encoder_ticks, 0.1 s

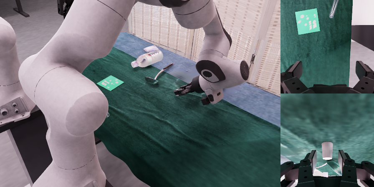R joints 0 40 -6 -110 67 118 -10, 579 -141 33, -1 77 -63, -100 0 0, 36. L joints -1 -41 0 -154 -1 113 45, 325 245 311, -2 -1 -100, -100 0 2, 85. Camera -159 -675 639, 55 60 -57, 74 -68 0
2052,2506,1983,799,2811,3396,1931,36,2040,1587,2050,292,2040,3330,2559,85

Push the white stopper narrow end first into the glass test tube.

2054,2516,1987,803,2817,3405,1927,36,2040,1587,2050,292,2040,3330,2559,85
